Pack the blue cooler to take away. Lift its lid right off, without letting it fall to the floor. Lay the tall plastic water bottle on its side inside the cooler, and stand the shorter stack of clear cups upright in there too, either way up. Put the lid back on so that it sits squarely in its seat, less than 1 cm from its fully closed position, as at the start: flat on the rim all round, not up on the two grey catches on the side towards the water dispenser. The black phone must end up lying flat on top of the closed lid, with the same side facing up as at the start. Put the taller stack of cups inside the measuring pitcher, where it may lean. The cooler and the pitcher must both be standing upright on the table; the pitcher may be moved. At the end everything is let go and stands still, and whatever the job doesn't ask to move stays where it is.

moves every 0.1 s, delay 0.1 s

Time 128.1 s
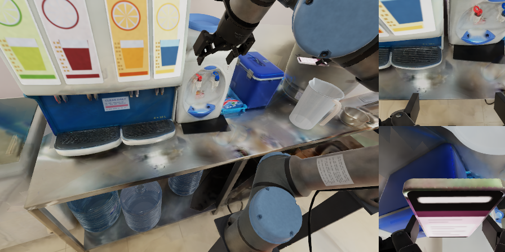C544 R682600513438578510486502401076 L520560376483588545594501534087

R380534516499466502490
R398532506499472502490
R422526500500479502490
R451517498500487502490
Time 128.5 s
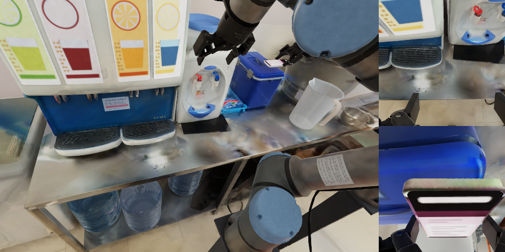C544 R640612518438576483527501404076 L520560376483588545594501534087

R479508498500494501490
R495503499
hold
hold
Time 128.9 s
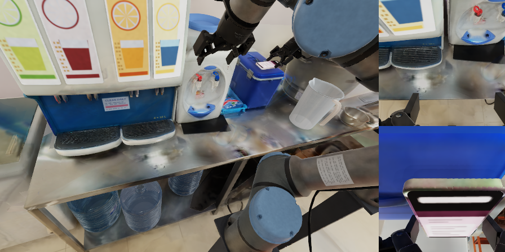C544 R632615517438575478535501406076 L520560376483588545594501534087

hold
R500507500
R500513500
R500518500
R500518500
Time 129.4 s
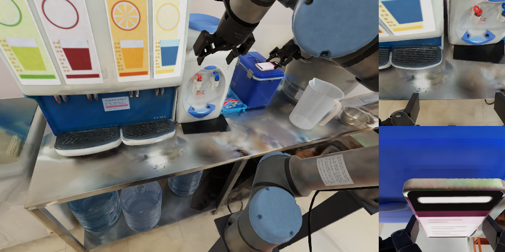C544 R632617517438575478535501406076 L520560376483588545594501534087

R500513500
R500507500
R500502500
hold
